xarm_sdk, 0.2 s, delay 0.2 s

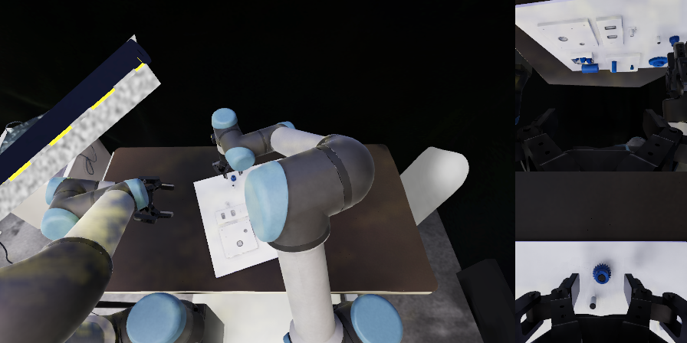R 523 121 51, -1 -1 -100, 32 -95 0, 46. L 320 281 201, 14 -90 -42, 99 16 0, 85. Camera -87 9 934, 57 2 -82, 1 -100 -1
right.set_servo_cartesian([522.6, 121.2, 50.9, 179.8, 0.6, 18.8])
right.set_gripper_position(458)
left.set_servo_cartesian([319.8, 280.7, 200.7, -179.7, 65.1, 99.3])
left.set_gripper_position(847)

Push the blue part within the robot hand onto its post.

right.set_servo_cartesian([524.1, 121.9, 54.7, 179.8, 0.2, 18.9])
right.set_gripper_position(460)
left.set_servo_cartesian([319.6, 280.6, 200.6, -179.8, 65.2, 99.1])
left.set_gripper_position(848)
